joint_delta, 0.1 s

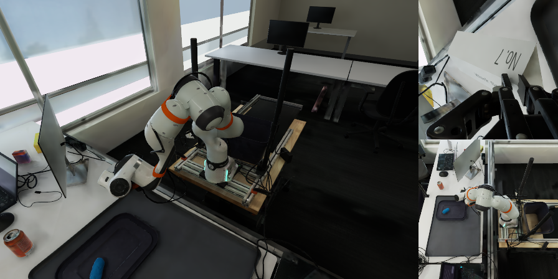R joints 33 34 -54 -132 -36 140 38, -408 323 110, 33 69 -65, -27 -59 -76, 14. Camera -782 -523 951, 66 48 -58, 59 -81 0

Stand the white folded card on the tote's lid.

R566497485490474480539486
